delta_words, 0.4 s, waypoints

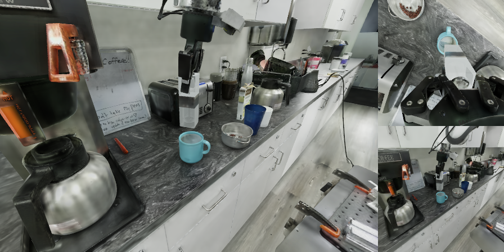R -4 111 426, -17 98 6, -30 1 -95, 47. Camera 368, -1 49 87, 100 2 0

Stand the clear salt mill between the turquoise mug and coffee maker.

R left 50 down 6 near 53 ccw 7 close 40
